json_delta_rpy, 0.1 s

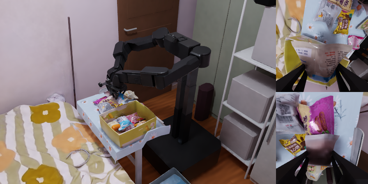R 452 -264 84, 11 -1 -99, -14 -99 0, 55. L 516 -29 206, 8 -3 -100, -93 -36 -7, 63. Camera 1211 1250 1241, -46 -68 -56, -83 56 0

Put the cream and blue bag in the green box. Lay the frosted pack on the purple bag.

{"right": {"grip": 0.53}, "left": {"position": {"x": 7.6, "y": 15.6, "z": 0.1}, "rotation": {"roll": -1.2, "pitch": -1.0, "yaw": 6.3}, "grip": 0.62}}
